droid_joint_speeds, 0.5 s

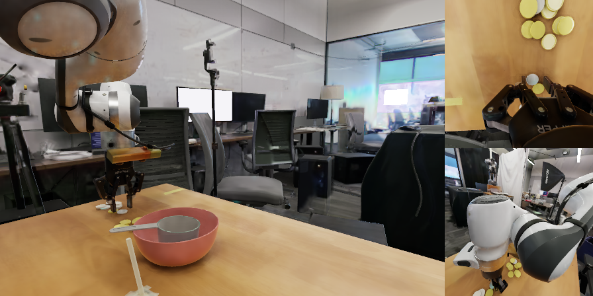R joints -15 70 61 -93 -69 118 -23, 556 364 21, -1 0 -100, -100 0 1, 40. Camera 260 -366 285, 69 71 -14, 72 -69 -2

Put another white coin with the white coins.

[0.01, 0.03, -0.01, 0.02, -0.02, 0.01, 0.00, 0.53]
